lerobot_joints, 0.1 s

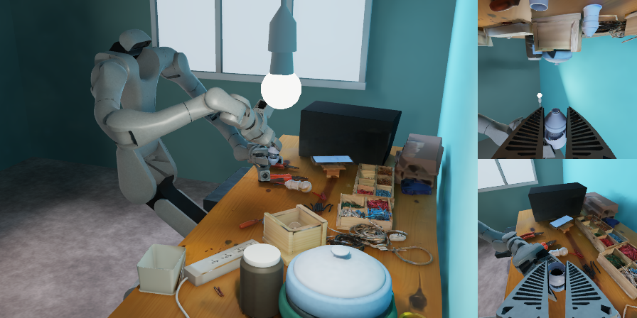R joints -31 -52 -45 -105 46 -48 53, 533 18 257, 10 81 -58, 98 -19 -10, 32. L joints 70 47 53 -82 125 43 33, 533 14 203, 52 -82 25, 84 54 0, 41. Camera 1074 -1590 828, -36 87 -34, 92 39 0
{"right_j1.pos": -30.7, "right_j2.pos": -52.0, "right_j3.pos": -45.4, "right_j4.pos": -105.1, "right_j5.pos": 46.5, "right_j6.pos": -48.2, "right_j7.pos": 53.4, "right_grip.pos": 26, "left_j1.pos": 70.3, "left_j2.pos": 47.0, "left_j3.pos": 53.2, "left_j4.pos": -82.4, "left_j5.pos": 125.0, "left_j6.pos": 43.2, "left_j7.pos": 32.5, "left_grip.pos": 34}

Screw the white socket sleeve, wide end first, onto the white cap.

{"right_j1.pos": -31.0, "right_j2.pos": -52.2, "right_j3.pos": -45.5, "right_j4.pos": -104.5, "right_j5.pos": 46.3, "right_j6.pos": -47.0, "right_j7.pos": 54.1, "right_grip.pos": 22, "left_j1.pos": 70.3, "left_j2.pos": 47.0, "left_j3.pos": 53.2, "left_j4.pos": -82.4, "left_j5.pos": 125.0, "left_j6.pos": 43.2, "left_j7.pos": 32.5, "left_grip.pos": 21}
